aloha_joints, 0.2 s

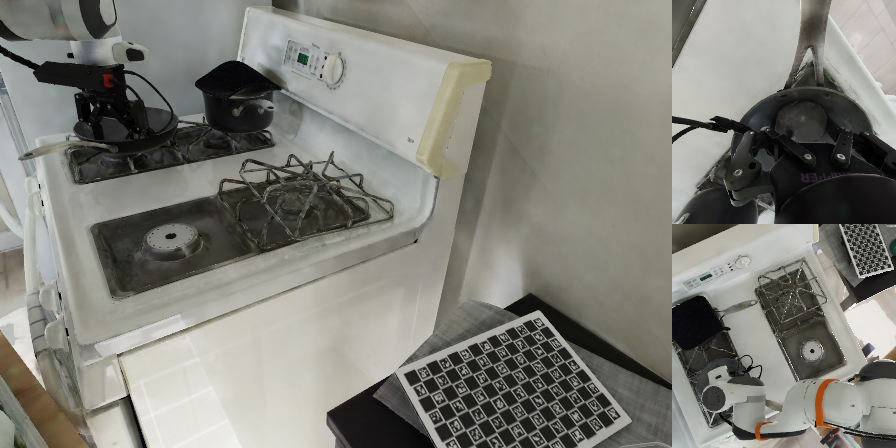R joints 30 26 15 -109 -8 133 24, 442 440 43, -4 0 -100, -43 90 1, 86. Camera 70 -466 410, 66 53 -53, 65 -76 4
[0.532, 0.448, 0.262, -1.908, -0.138, 2.319, 0.420, 0.97]

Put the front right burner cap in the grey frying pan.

[0.544, 0.455, 0.252, -1.891, -0.170, 2.329, 0.460, 1.00]
